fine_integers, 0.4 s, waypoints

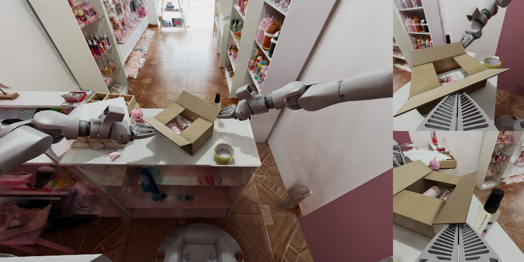R 647 -75 98, 32 75 -58, 93 -36 5, 0. L 517 200 119, 40 -77 -49, -90 -44 -4, 0. Base. Head 0 48. Camera 61 27 624, 67 0 -74, 1 -100 0
64717,-7452,9850,-19924,-13998,-10660,0,51664,20030,11938,19773,-12689,11814,0,0,0,0,0,8320

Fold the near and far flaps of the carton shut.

63997,-6878,11358,-19922,-14016,-10655,39,52444,19485,13640,19773,-12689,11814,0,0,0,4,0,8315
